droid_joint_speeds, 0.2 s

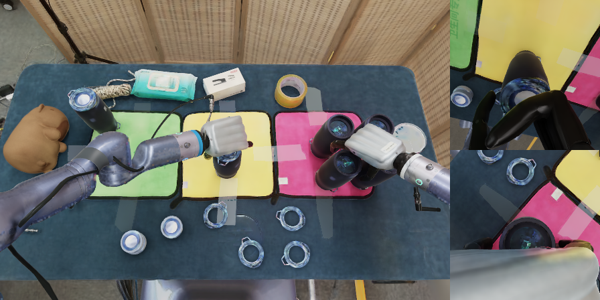R joints 55 -59 -19 -60 -108 57 45, 462 -323 174, -18 19 -96, 75 66 0, 86, tips -11 81 134, -19 151 142, -27 81 91, -40 84 74, -56 80 64. L joints -85 -79 -7 -62 120 23 -24, 492 -16 170, -13 -5 -99, 36 -93 0, 86, tips 21 76 136, 32 148 144, 34 79 85, 49 83 74, 61 81 59. Camera 229 -18 865, 35 1 -94, 3 -100 0

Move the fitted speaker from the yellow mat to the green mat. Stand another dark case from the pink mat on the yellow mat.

[-0.06, -0.12, 0.02, 0.08, 0.02, 0.00, -0.05, 0.11, 0.000, 0.000, 0.000, 0.000, 0.000, 0.000, 0.000, 0.000, 0.000, 0.000, 0.000, 0.000, 0.000, 0.000, 0.000, 0.00, -0.04, 0.01, 0.03, 0.00, -0.01, 0.02, 0.19, 0.000, 0.000, 0.000, 0.000, 0.000, 0.000, 0.000, 0.000, 0.000, 0.000, 0.000, 0.000, 0.000, 0.000, 0.000]
